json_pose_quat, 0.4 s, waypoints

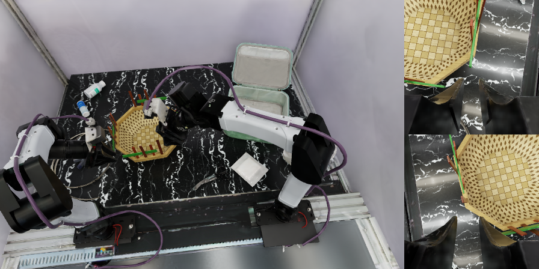R 230 73 191, 11 75 -65, 99 -14 0, 30. L 209 260 142, 19 -84 -51, -97 -24 2, 22. Camera -179 -18 848, 53 -3 -85, -9 -100 -1
{"right": {"position": [0.230, 0.073, 0.191], "rotation": [0.273, -0.685, -0.596, -0.318], "gripper": 0.030}, "left": {"position": [0.209, 0.260, 0.142], "rotation": [0.313, 0.687, -0.532, 0.383], "gripper": 0.022}}

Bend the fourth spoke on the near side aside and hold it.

{"right": {"position": [0.229, 0.084, 0.187], "rotation": [0.268, -0.693, -0.593, -0.311]}, "left": {"position": [0.215, 0.248, 0.135], "rotation": [0.323, 0.660, -0.557, 0.387]}}
